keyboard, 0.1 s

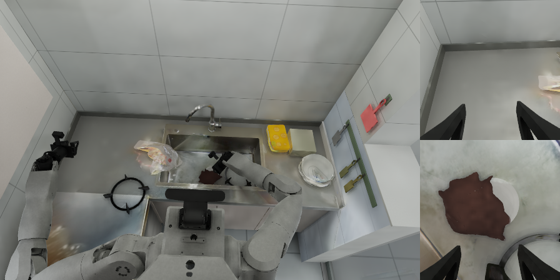R 80 1503 757, -28 95 15, 63 7 77, 59. L -693 1114 700, 9 49 87, 100 -1 -10, 54. Camera 1629, 2 84 55, 100 -2 0

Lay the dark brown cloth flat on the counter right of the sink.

R> f2 w3
